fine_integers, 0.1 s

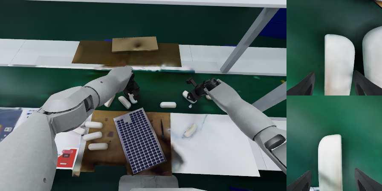R 649 -277 44, 27 23 -94, 65 -76 0, 61. L 655 127 27, -11 -6 -99, -51 86 0, 55. Base. Head 0 60. Camera 163 60 874, 50 -1 -86, 0 -100 1
64890,-27664,4396,-27913,-10259,-5114,6106,65461,12704,2675,7902,-29126,488,5477,0,0,0,0,10545

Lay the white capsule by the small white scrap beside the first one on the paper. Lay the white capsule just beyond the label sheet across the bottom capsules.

64815,-27299,3630,-27873,-10271,-5084,6170,65547,13967,2556,7979,-29117,431,5393,-4,6,-1,0,10547
